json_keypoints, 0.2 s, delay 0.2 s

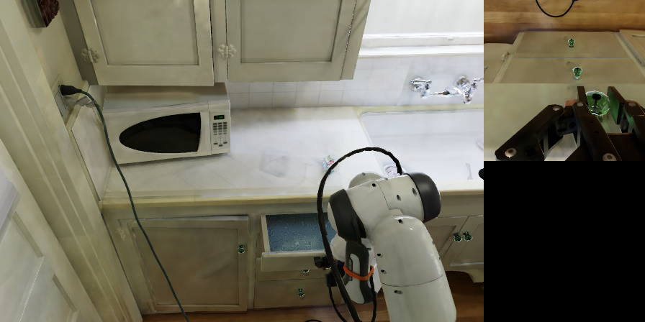R 441 -253 -143, 25 -15 -96, 54 84 1, 28. Camera 25 421 1064, 59 -42 -69, -58 -81 0
{"arm": {"points": [411.3, -235.4, -28.3, 428.2, -273.7, -143.3, 454.0, -233.2, -143.0]}}

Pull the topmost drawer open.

{"arm": {"points": [389.1, -222.5, -27.0, 412.3, -249.0, -142.1, 423.1, -232.0, -142.1]}}
